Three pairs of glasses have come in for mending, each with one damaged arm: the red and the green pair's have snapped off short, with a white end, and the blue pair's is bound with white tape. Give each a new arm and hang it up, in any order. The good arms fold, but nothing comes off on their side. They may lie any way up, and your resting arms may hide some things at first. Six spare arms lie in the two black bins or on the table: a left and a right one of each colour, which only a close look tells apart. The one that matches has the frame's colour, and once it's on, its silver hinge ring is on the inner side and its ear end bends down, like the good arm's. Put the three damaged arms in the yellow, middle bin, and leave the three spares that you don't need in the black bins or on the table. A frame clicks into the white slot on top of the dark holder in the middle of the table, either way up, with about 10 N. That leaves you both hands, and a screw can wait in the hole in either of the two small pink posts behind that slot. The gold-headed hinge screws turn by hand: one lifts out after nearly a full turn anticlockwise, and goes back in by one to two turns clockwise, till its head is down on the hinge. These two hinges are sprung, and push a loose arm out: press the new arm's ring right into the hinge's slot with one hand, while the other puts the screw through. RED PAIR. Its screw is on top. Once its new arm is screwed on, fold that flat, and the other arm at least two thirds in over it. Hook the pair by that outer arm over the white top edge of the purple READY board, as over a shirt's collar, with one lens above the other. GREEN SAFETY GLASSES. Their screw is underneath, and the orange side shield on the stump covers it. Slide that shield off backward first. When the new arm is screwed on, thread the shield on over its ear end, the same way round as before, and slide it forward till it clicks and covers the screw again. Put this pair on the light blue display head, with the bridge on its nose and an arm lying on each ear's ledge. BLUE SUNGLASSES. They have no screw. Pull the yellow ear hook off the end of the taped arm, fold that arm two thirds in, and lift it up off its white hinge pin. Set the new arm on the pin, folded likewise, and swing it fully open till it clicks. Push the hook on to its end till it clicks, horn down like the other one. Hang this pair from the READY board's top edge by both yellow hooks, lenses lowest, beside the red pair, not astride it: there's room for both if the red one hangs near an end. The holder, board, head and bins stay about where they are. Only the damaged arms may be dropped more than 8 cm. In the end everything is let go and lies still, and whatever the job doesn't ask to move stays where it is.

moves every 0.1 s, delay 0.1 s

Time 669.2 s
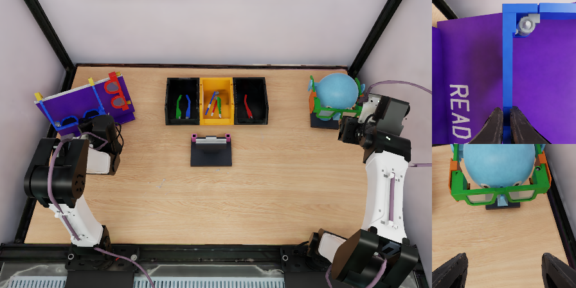C560 R598686373510572568599501485060 L393714396431524569491404525007

L501511503
L501511502
L501513502
L501515501
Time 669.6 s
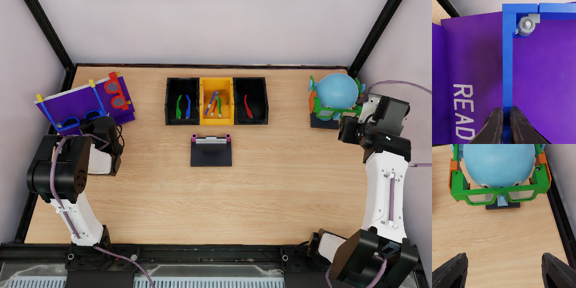C560 R598686373510572568599501485060 L393715396431523569491403524007

L501513501
L501509501
L501509501
L501509501
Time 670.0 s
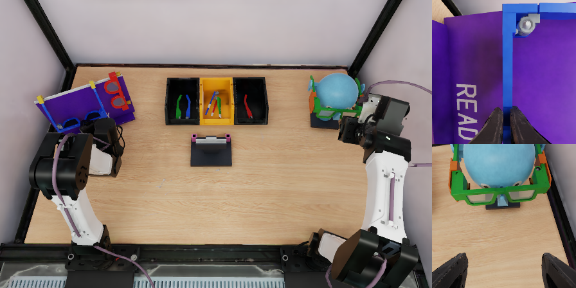C560 R598686373510572568599501485060 L393717397431523569491403523007

L501509501
L501508500
L501507500
L501507499
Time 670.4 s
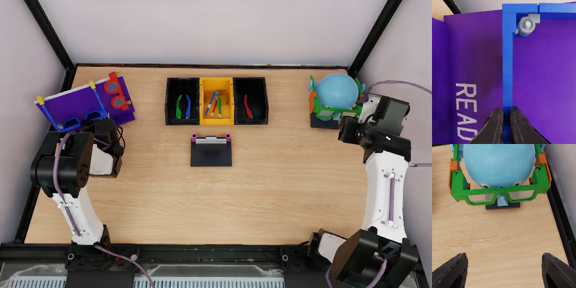C560 R598686373510572568599501485060 L393717397431522569490403521007

L500507499
L500507499
L500506499497500499494
L501506499497500499494
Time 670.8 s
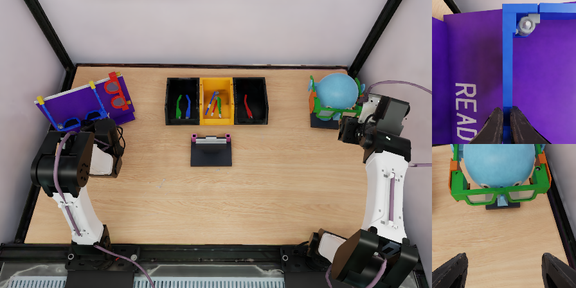C560 R598686373510572568599501485060 L393717397432522570490403521007

L501506499497500499494
L500506499497500499494
L500504499498500499494
L500502499499500500494
L500502499499500500514
L500502499
hold
L500496500501501501491
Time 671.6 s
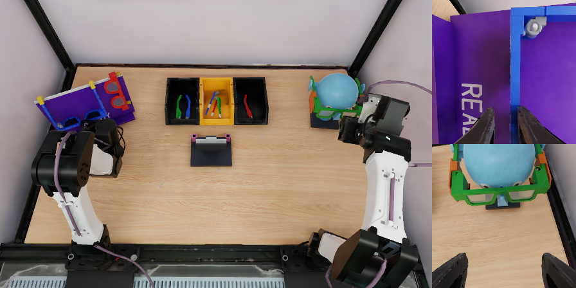C560 R598686373510572568599501485060 L393719397431524569489403522019

L500495500501501502491
L500496500500501502493
hold
hold
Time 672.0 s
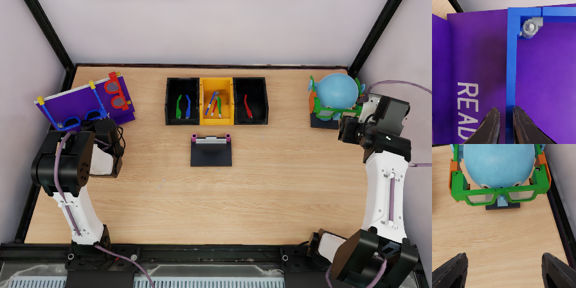C560 R598686373510572569599501485060 L393718397431522569488403520011

hold
hold
hold
L501499500499501500510
L501499500500501500510
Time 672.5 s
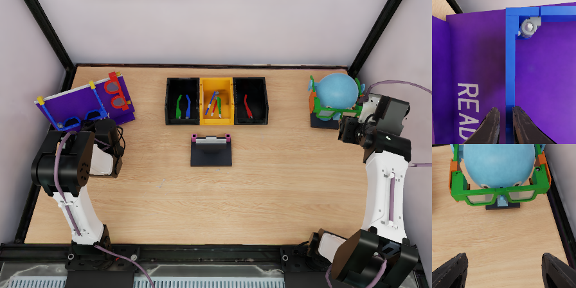C560 R598686373510572569599501485060 L393718397432522569490403521012

L501499500500500500508
L500496501
L500496501
L499495501
L499495501
L500496501
L508493493
